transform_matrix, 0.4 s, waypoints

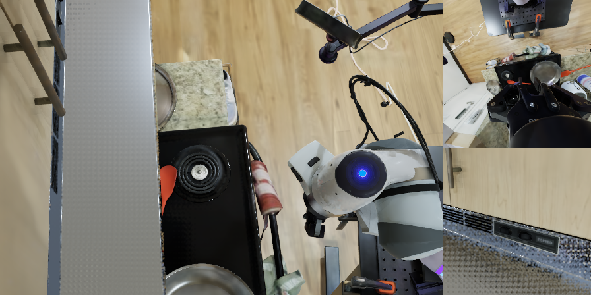R 383 33 605, 7 -17 -98, 11 98 -17, 38. Camera 544 424 1781, 1 -40 -92, -100 -3 0
matrix: -0.991 0.110 0.074 0.383 0.096 0.980 -0.174 0.033 -0.092 -0.166 -0.982 0.605; gripper: 0.038

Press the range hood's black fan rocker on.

matrix: -0.911 0.142 0.388 0.464 0.075 0.980 -0.183 -0.029 -0.406 -0.138 -0.904 0.727; gripper: 0.000
